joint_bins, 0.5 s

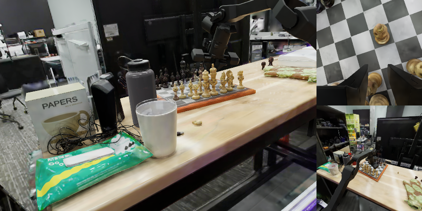R joints -7 139 134 -60 -2 24, 566 -62 98, 42 -1 -91, -46 -86 -21, 22. Camera -65 581 295, 81 -48 -35, -54 -84 -11

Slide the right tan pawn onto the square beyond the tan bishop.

131 128 130 137 147 128 65
